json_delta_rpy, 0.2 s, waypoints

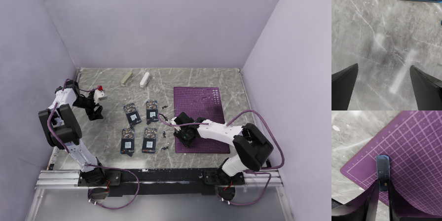R 179 -124 22, 18 21 -96, 75 -66 -1, 15. L 349 345 83, 28 -59 -76, -91 -42 -1, 86. Camera -181 10 954, 52 -3 -85, -1 -100 3

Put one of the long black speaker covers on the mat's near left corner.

{"right": {"position": {"x": 0.0, "y": -0.1, "z": -0.2}, "rotation": {"roll": -0.1, "pitch": 0.0, "yaw": 0.1}, "grip": 0.00}, "left": {"position": {"x": 0.3, "y": -4.5, "z": 8.4}, "rotation": {"roll": -2.6, "pitch": -0.1, "yaw": -0.4}}}
